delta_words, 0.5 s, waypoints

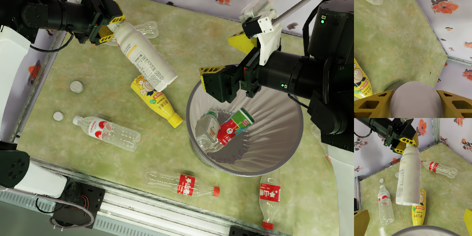R 80 370 208, -74 46 49, 63 20 75, 92. L -143 475 354, 64 67 37, 61 -74 29, 38. Camera 773, 1 97 25, 100 -1 0

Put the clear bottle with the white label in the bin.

R down 1 tipaway 0 open 1 L right 30 up 90 tipaway 17 cw 5 tipright 7 close 24
